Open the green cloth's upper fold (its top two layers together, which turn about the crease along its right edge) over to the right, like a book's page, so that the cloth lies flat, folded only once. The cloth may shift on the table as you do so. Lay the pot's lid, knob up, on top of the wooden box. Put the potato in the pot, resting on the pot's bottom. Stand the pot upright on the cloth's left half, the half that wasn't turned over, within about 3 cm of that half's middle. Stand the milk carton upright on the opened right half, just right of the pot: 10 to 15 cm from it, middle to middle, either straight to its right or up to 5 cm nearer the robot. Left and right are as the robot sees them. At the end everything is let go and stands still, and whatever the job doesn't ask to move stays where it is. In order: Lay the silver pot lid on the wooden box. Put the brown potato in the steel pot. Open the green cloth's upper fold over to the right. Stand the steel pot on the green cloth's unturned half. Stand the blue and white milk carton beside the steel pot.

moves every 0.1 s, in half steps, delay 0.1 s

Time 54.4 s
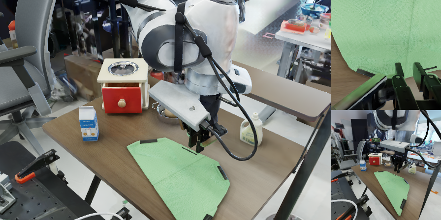C534 R518623390496600505437493577021e434485353

R493512571494524499500
R492514575494524499500
R491514577493526501500
R490514585493528501500
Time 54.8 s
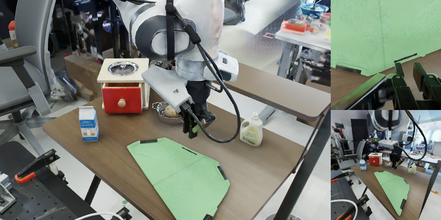C534 R516622402498600505448495585021e431487357

R494514569493522501500
R493516573493528501500
R491516577491534501500
R492516569491532501500
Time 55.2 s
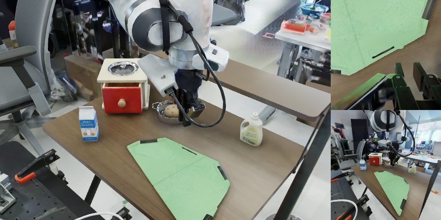C534 R513621413499600504460496592021e428489362

R490518574491532501500
R490522570491532501500
R493522558493526501500
R496530550493516501500
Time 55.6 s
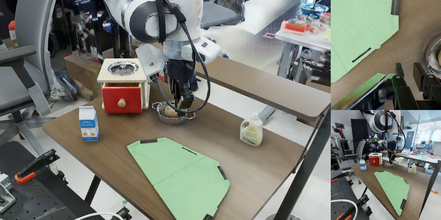C534 R510621423501600503477497597021e425493366

R497534542495508502500
R500536537494504504500
R497534532494502504500
R496532529496500505500
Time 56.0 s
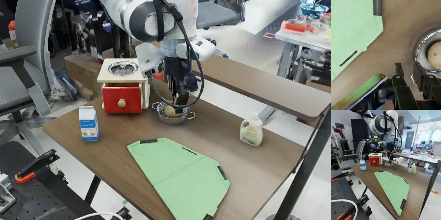C534 R510623429502600502482499598021e425497369

R495530528
R493530527
R491528527
R490530528
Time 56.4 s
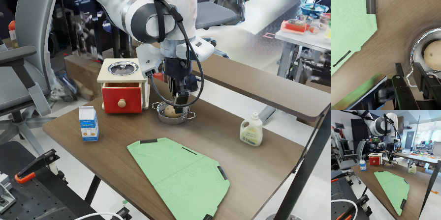C534 R510625432502600501482499598021e425500371

R490526524
R492524518
R492522514
R491520511
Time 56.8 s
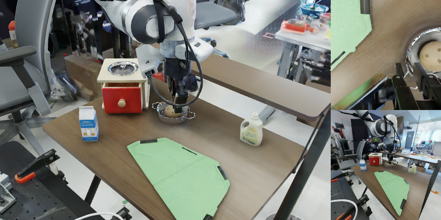C534 R510626434502600501482499598021e425501372

R492518509
R492518509
R493516510
R497512507
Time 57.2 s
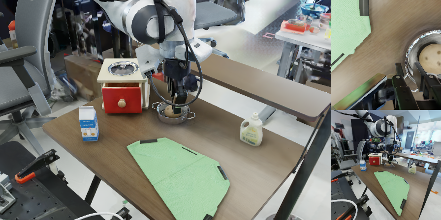C534 R509627434501600500482500598021e425502372

R499508506
R501502503
hold
hold
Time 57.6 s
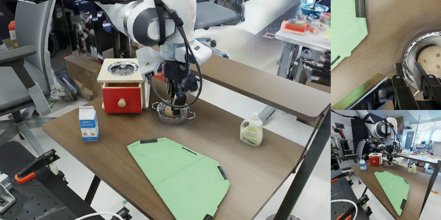C534 R509629435500600500482500598021e426504373

hold
hold
R496498498
R496498498
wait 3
R498510499
R499522502
R499530502
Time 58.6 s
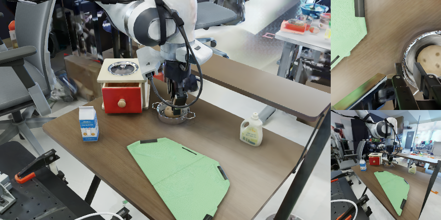C534 R509629435499600500482500598021e426504373

R504528502
R508530501
R510528502
R511530505
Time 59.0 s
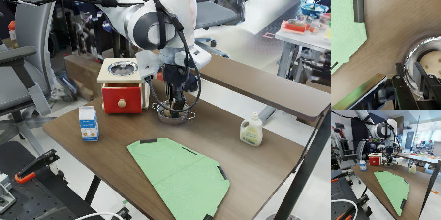C534 R507632435498600500483500598021e427505373

R514530508501498494500
R516532509501498494500
R516530509501498494500
R518524510502498494500
